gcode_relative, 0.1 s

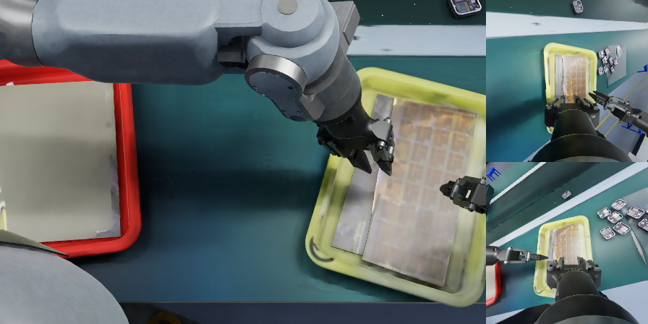R 399 -383 74, 33 30 -89, 3 -95 -31, 41. L 398 -275 71, 1 -50 -87, 2 -87 50, 27. Camera 75 -192 841, 33 11 -94, 34 -94 1

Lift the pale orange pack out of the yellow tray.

T1 G91 G1 X0.4 Y-1.5 Z0.1 A0.0 B-0.2 C-0.1 S42.1
T2 G91 G1 X0.7 Y-2.4 Z-0.1 A0.1 B0.1 C-0.5 S25.6
